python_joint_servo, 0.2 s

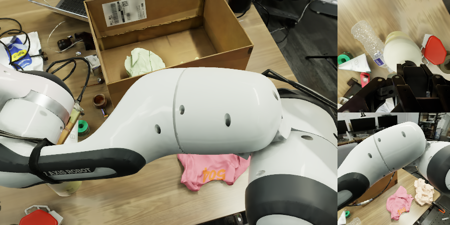R joints 36 40 26 -74 -17 111 6, 433 591 289, 0 0 -100, -82 57 0, 28. Camera 92 371 997, 48 -12 -87, -25 -97 0
arm.servo_j([0.624, 0.695, 0.447, -1.298, -0.297, 1.932, 0.105])
arm.gripper.move(0.028)

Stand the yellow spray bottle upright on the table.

arm.servo_j([0.607, 0.646, 0.439, -1.383, -0.281, 1.978, 0.193])
arm.gripper.move(0.000)
